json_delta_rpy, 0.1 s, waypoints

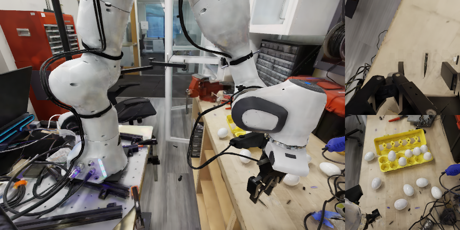R 504 -150 33, -2 0 -100, 89 45 -2, 56. Camera 226 -481 478, 2 88 -47, 100 -1 2

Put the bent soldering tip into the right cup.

{"arm": {"position": {"x": 6.9, "y": -0.4, "z": -6.7}, "rotation": {"roll": 0.3, "pitch": -0.7, "yaw": -0.3}}}
